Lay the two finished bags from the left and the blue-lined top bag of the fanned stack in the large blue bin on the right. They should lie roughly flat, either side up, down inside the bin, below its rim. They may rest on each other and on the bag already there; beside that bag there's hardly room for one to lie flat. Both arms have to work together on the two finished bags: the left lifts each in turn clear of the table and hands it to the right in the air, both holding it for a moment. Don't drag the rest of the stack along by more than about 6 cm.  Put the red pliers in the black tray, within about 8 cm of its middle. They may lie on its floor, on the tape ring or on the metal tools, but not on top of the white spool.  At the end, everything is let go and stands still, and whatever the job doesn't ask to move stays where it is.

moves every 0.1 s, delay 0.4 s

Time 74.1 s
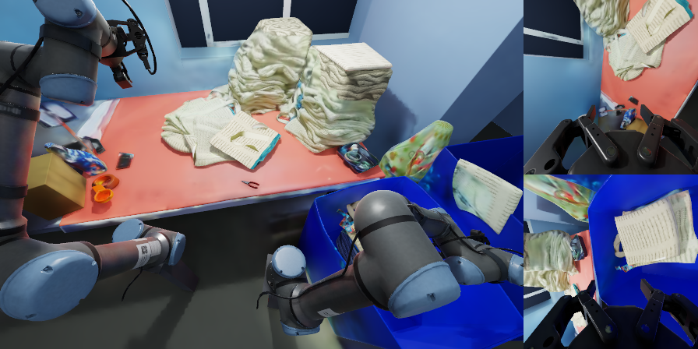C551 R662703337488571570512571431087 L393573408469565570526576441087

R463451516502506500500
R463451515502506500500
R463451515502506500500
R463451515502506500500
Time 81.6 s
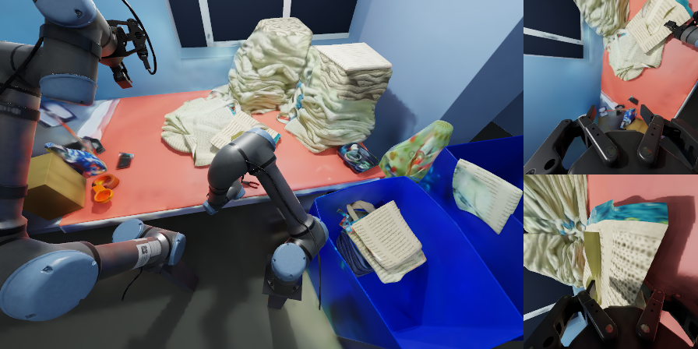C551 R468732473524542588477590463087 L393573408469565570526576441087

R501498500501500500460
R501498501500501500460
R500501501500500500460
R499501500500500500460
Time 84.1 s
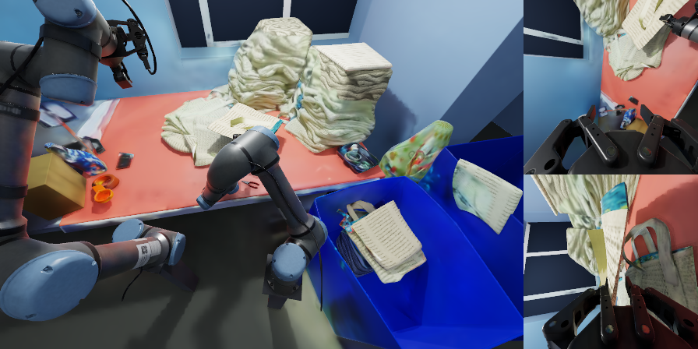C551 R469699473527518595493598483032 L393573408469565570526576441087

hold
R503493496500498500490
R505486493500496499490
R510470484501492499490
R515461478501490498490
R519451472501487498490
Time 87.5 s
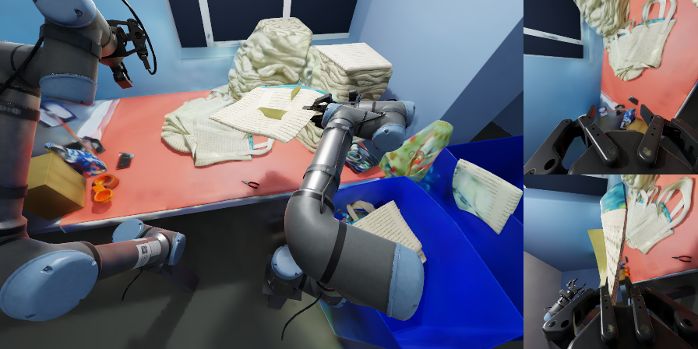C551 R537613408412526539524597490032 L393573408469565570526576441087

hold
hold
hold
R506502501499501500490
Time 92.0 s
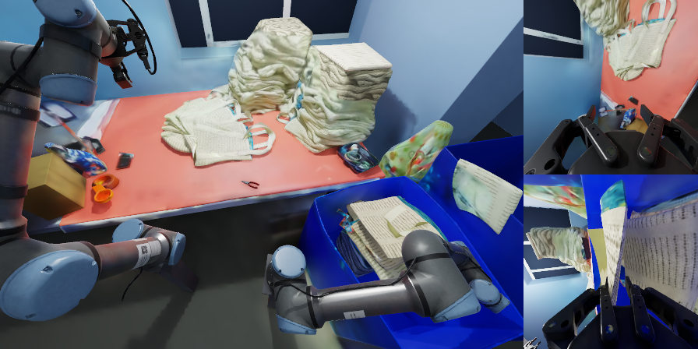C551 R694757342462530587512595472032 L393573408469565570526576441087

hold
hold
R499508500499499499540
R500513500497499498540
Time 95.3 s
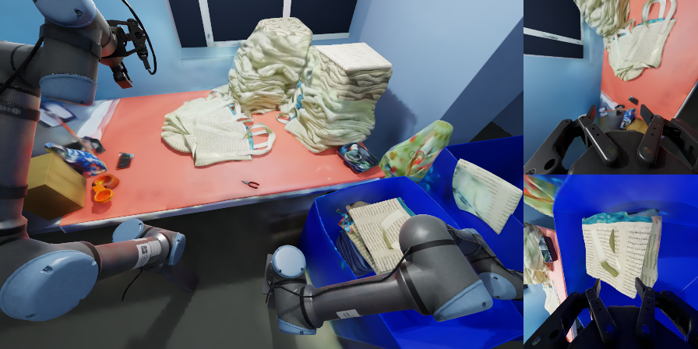C551 R695739324475576560528565430066 L393573408469565570526576441087

R480451497496503498489
R483457498497502499500
R490475499
R496489500
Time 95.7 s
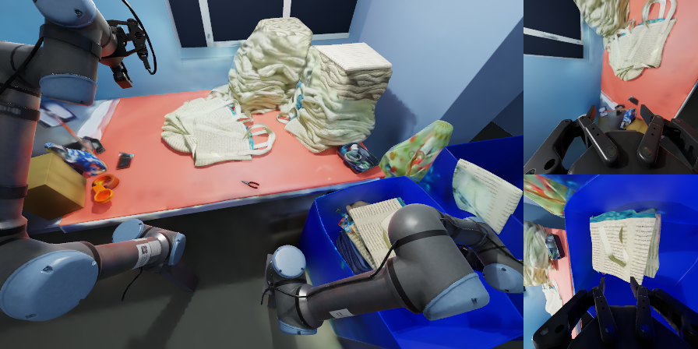C551 R687720322479580557528561425049 L393573408469565570526576441087

hold
hold
R499500504500499499500
R497501515499497499500
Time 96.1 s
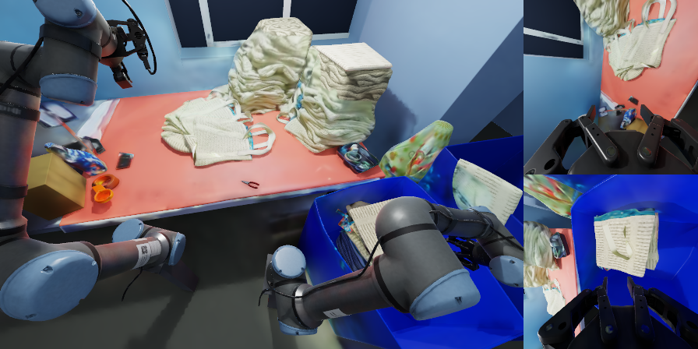C551 R682707322481582554527558423041 L393573408469565570526576441087

R493504530499493499500
R487507546498489498500
R481510560497485497500
R473512573496481496500
R466513584496478496500
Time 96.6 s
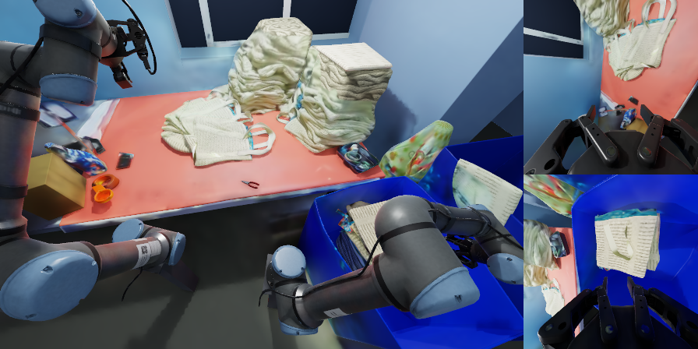C551 R681707325480582554529557423041 L393573408469565570526576441087

R456515592496476495500
R446516597496474495500
R435517600496471494500
R424518600496469493500
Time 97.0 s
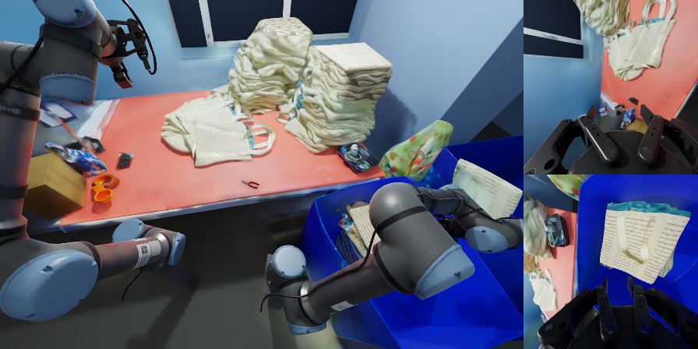C551 R674711348473585546546553428041 L393573408469565570526576441087

R413519598496467492500
R402519593497466492500
R393518586498465491500
R385518577499465491500
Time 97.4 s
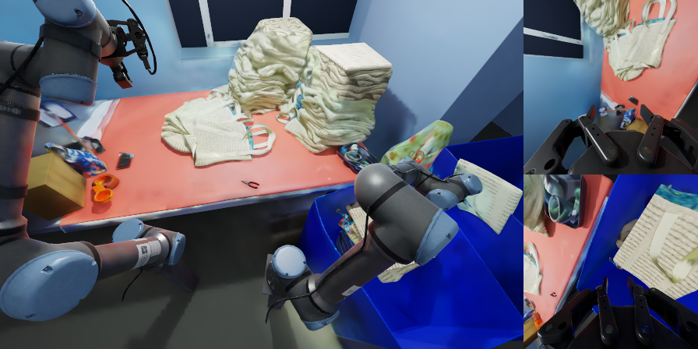C551 R653717383466589531571545446041 L393573408469565570526576441087

R380517567499464490500
R375517556499464491500
R373516545500464491500
R373515533501465491500
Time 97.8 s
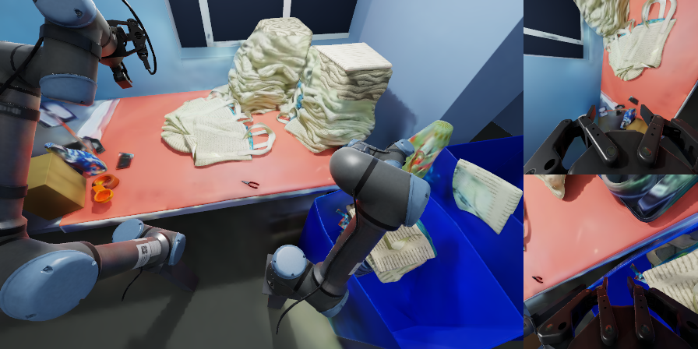C551 R616724417467594512592535481041 L393573408469565570526576441087

R375514522503465491500
R379513511503466492500
R385512502503468493500
R392511494503470493500
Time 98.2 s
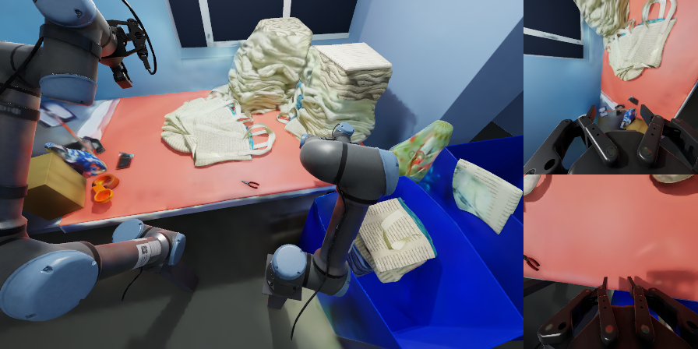C551 R570731437476597498594524524041 L393573408469565570526576441087

R400509487504472493500
R411508482504474494500
R422506480504477495500
R433506479503480496500
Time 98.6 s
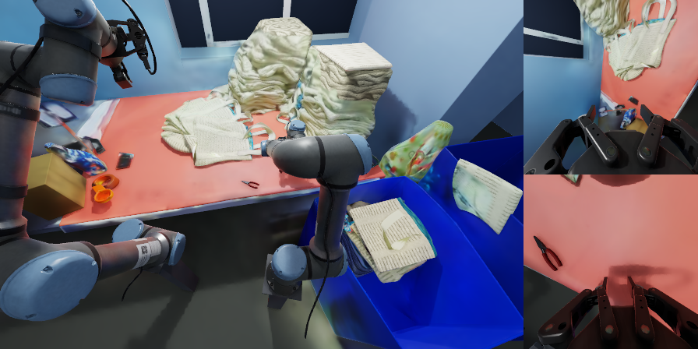C551 R526736440488599494577513562041 L393573408469565570526576441087

R445504480503483497500
R456504482502486498500
R469502486502489498500
R482502491501494499500
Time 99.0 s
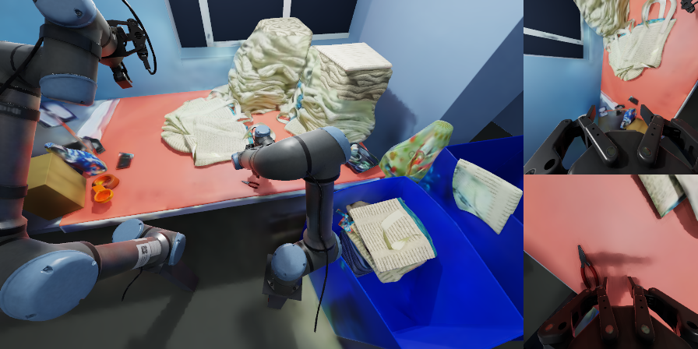C551 R494738434497600497554505584041 L393573408469565570526576441087

R493500496
hold
hold
hold
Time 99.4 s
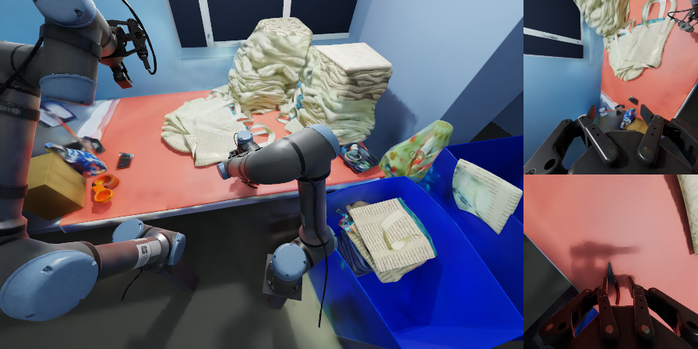C551 R478740428500600499539501592041 L393573408469565570526576441087

hold
R500504495500497500500
R501508491500494500500
R500510493501495500500
R500509497
R500508500
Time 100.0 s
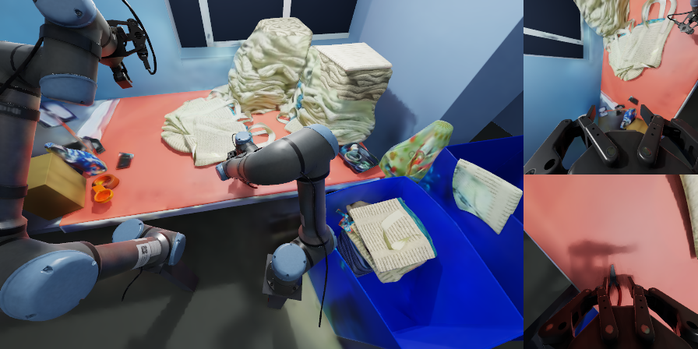C551 R477740427500600500538500593041 L393573408469565570526576441087

R501508500
R501505500499500499460
R501503500499500499460
R501501500500500500461
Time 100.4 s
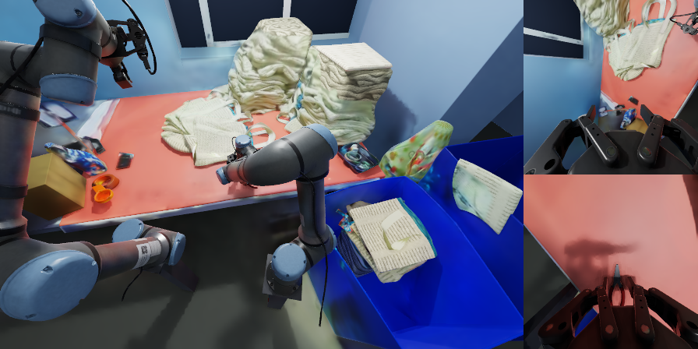C551 R477743425500600500534500594041 L393573408469565570526576441087

R500500501500500500477
R500500501500500500479
R500500500500500500480
R500501501500500500480
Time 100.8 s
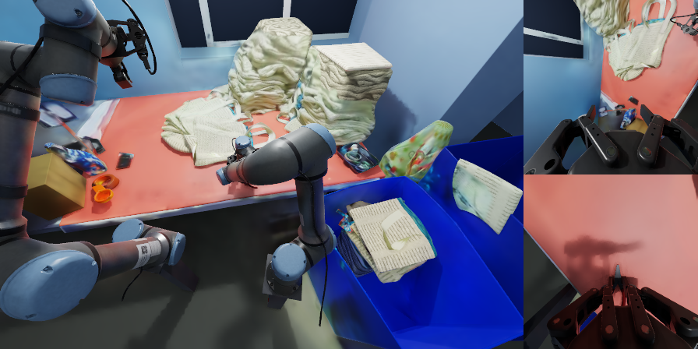C551 R478744425500600500534500594022 L393573408469565570526576441087

hold
hold
hold
hold
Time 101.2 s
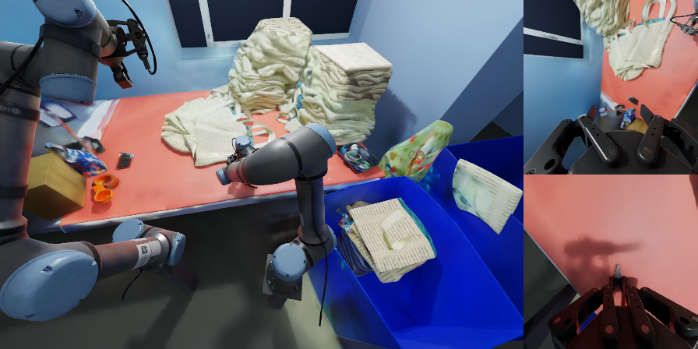C551 R477744425500600500534500594021 L393573408469565570526576441087

R500479499
R500458500
R499439501
R499438501
R518443501502500501490
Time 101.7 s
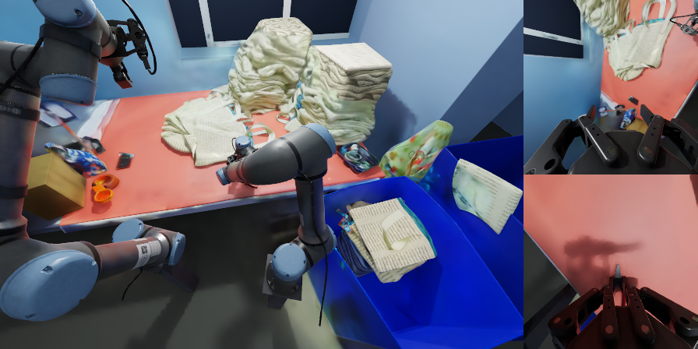C551 R478744425500600500534500594021 L393573408469565570526576441087

R536450501503500502490
R550456501504500502490
R550457500503500502490
R549458500503500501490
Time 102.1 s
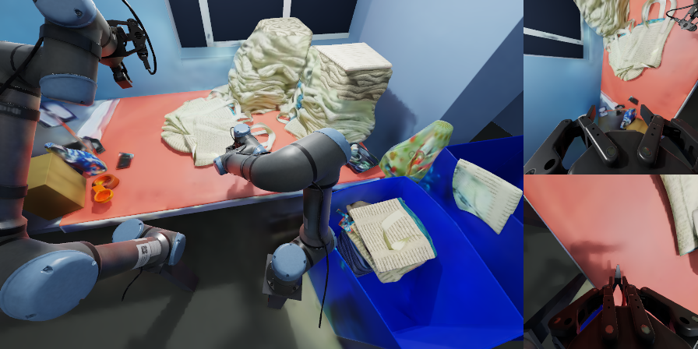C551 R478724425500600500534500594021 L393573408469565570526576441087

R550457501503500502490
R549456501504500502490
R549456501504500502490
R549456501504500501490
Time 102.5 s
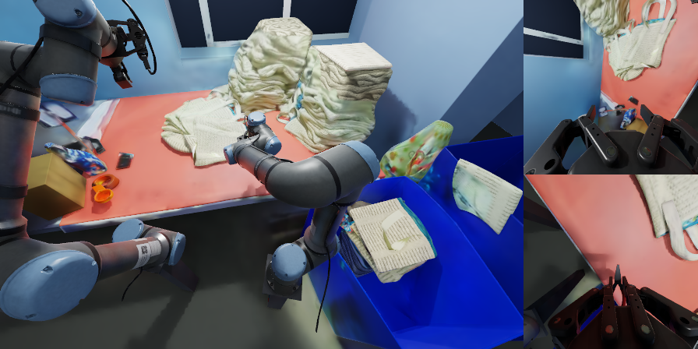C551 R495708425498600503534497594021 L393573408469565570526576441087

R549456501504500502490
R550456501504500502490
R549456501504500502490
R549456501503500501490
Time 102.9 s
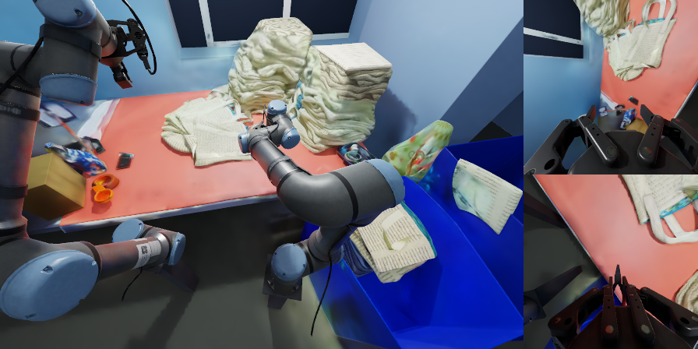C551 R513692426496600508534494594021 L393573408469565570526576441087

R549456501503500502490
R550456501503500502490
R550456500504500502490
R549457500504500501490
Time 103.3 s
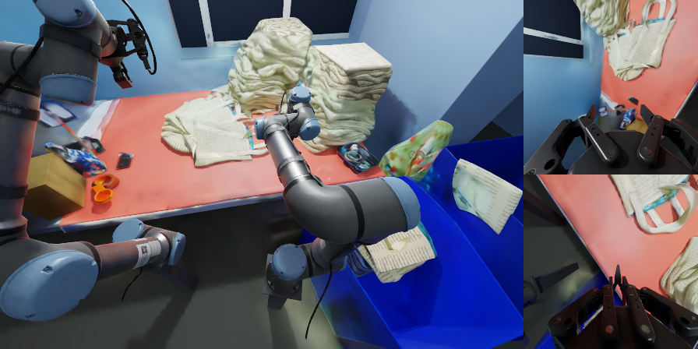C551 R531677426494599512534491594021 L393573408469565570526576441087

R549457500504500501490
R531473501
R514488501
hold
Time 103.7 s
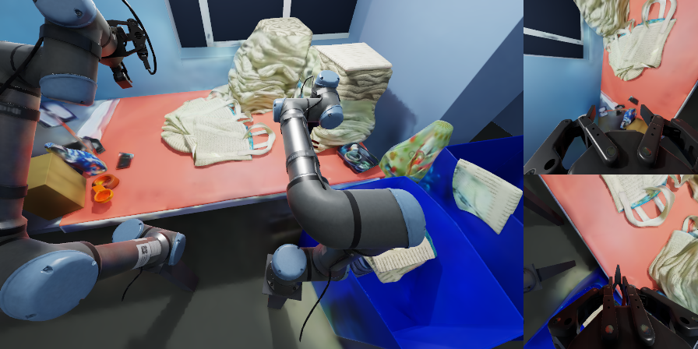C551 R549661426492598516534488593021 L393573408469565570526576441087

hold
hold
hold
R502500503
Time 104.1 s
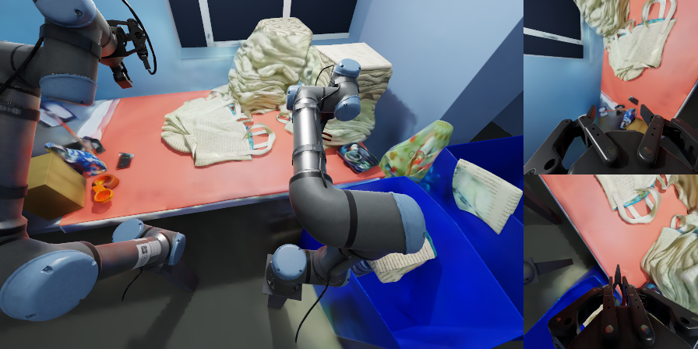C551 R560652427491598519534485593021 L393573408469565570526576441087

R509501513499503501490
R520504527499506501490
R533508541499510502490
R546515552499512502490
R559522560498515503490
R570531563498517503490
R580542562498518504490
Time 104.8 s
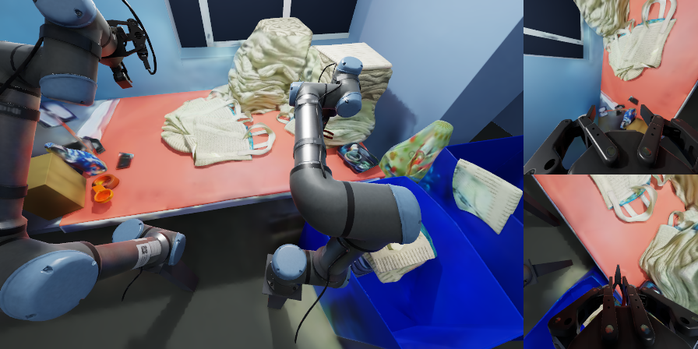C551 R564653433491598518539487591021 L393573408469565570526576441087

R589552558498519504490
R596562551498519504490
R600570542498519503490
R599577531498519503490
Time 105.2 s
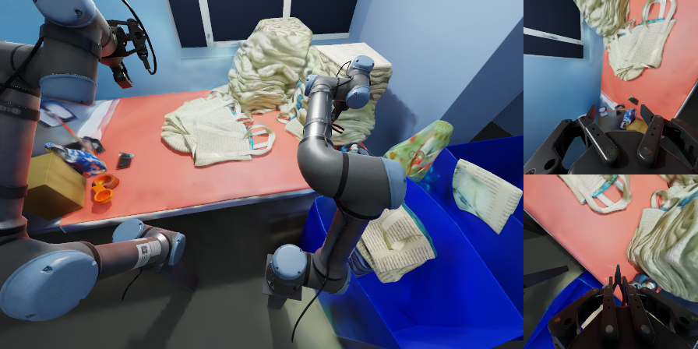C551 R586662455491598518556490583021 L393573408469565570526576441087

R595579520499518503490
R587577510499516504490
R576571501499514503490
R562561496499512503490
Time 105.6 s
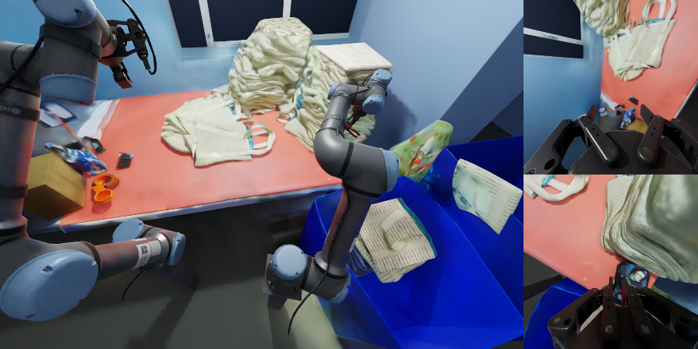C551 R621684473491598518574495567021 L393573408469565570526576441087

R546548494499509502490
R529529496500506501490
R512514498
R503504499
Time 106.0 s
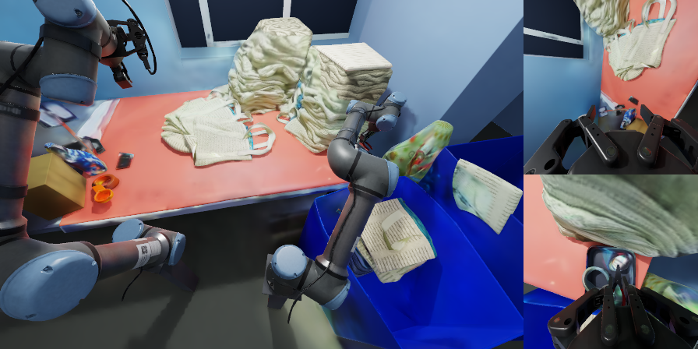C551 R651711477490598518586499551021 L393573408469565570526576441087

R500502499
hold
hold
hold
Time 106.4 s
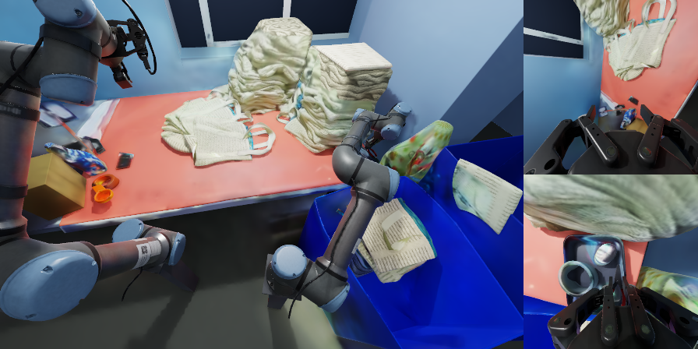C551 R661721476491598519589500545021 L393573408469565570526576441087

R499507498497500499490
R498512497494500497490
R496517497491500496490
R496514499493500497490
R496515499493500497490
R496515498493499497490
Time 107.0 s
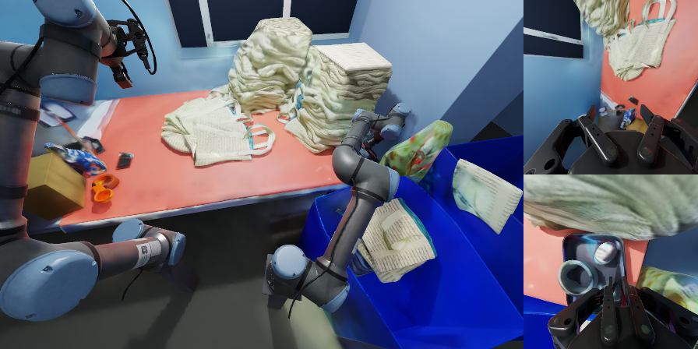C551 R661722475492598517589500545021 L393573408469565570526576441087

R496516498491499496490
R497514498493500497490
R498514500496500498490
R498515500
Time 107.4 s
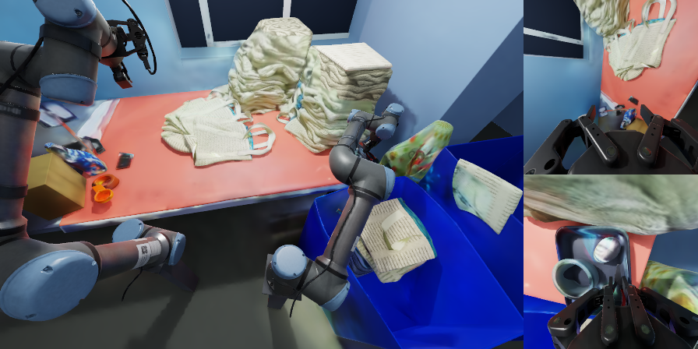C551 R660728474496600507589500545021 L393573408469565570526576441087

R499518500
R499518500
R499516501
R499510500500500500514
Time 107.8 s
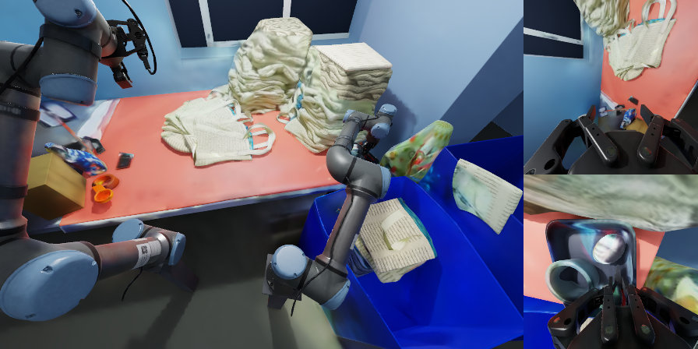C551 R659733474500600500589501545021 L393573408469565570526576441087

R499505500500500500508
R499501500500500500508
hold
hold
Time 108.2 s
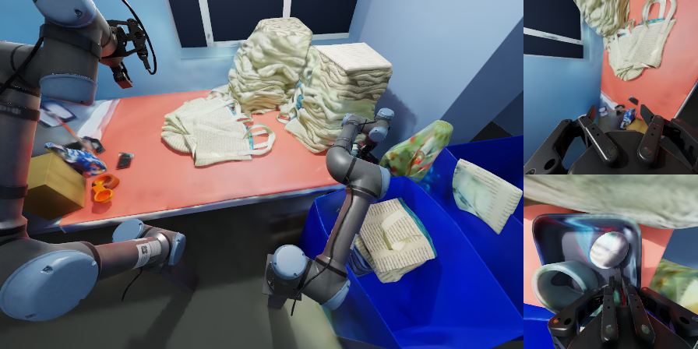C551 R659738474500600500589501545021 L393573408469565570526576441087

hold
hold
hold
hold
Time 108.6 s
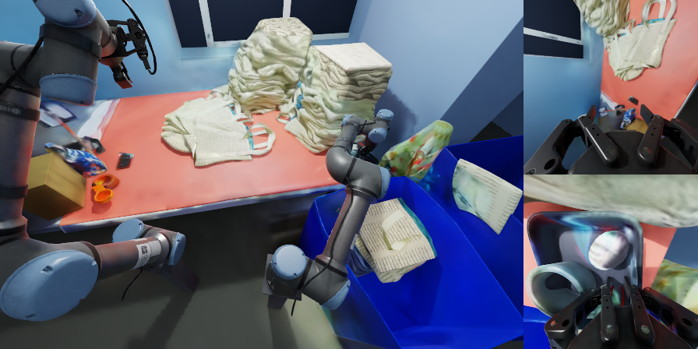C551 R659739474499600500589501545028 L393573408469565570526576441087

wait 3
R500479500
R500458500
R499440498500500500524
R497438494500500500524
R492441482500500500540
R488444471500500500540
